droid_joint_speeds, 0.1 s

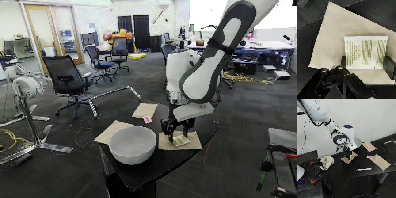R joints 5 25 -6 -130 3 156 38, 532 -17 13, 0 -1 -100, 68 74 -1, 63. Camera 362 538 449, 43 -80 -41, -89 -45 -5

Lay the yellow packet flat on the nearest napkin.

[-0.01, 0.00, 0.01, 0.00, -0.01, 0.00, 0.01, 0.74]
